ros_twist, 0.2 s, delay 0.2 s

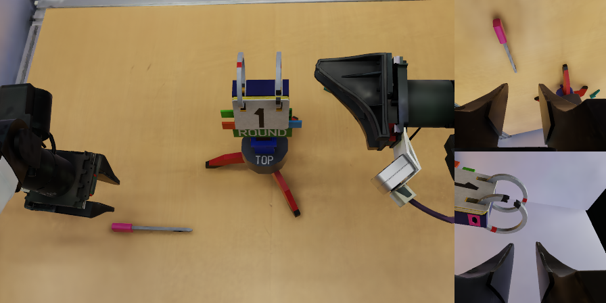R 365 -47 308, 0 100 1, -25 -1 97, 28. L 276 278 122, 16 -8 -98, 98 -11 17, 39. Camera 2 -2 854, 43 12 -90, 6 -99 -10

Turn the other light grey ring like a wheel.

right_twist: {linear: {x: 0.002, y: -0.002, z: 0.000}, angular: {x: 0.00, y: 0.00, z: -0.01}}
right_gripper: {position: 0.030}
left_twist: {linear: {x: -0.017, y: -0.010, z: -0.039}, angular: {x: -0.05, y: 0.04, z: -0.07}}
left_gripper: {position: 0.040}
